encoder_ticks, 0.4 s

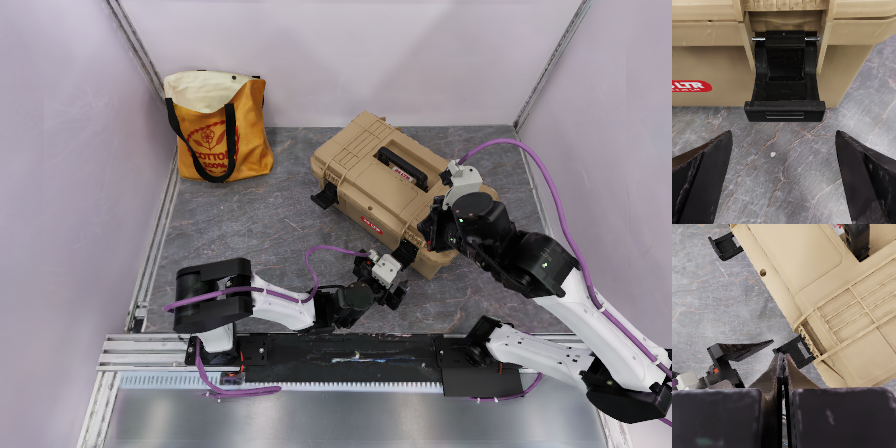R joints 47 51 69 -52 18 27, 194 -142 304, 76 38 -52, 31 -92 -23, 0. L joints -80 98 38 45 -37 -7, 171 -96 117, 73 -65 -20, -66 -75 -2, 81. Camera -166 9 954, 49 3 -87, 1 -100 -3
2581,2628,2837,1457,2258,2355,0,1138,3163,2476,2565,1624,1963,81

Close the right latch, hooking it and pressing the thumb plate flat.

2512,2634,2782,1497,2187,2343,0,1138,3163,2476,2565,1624,1963,82
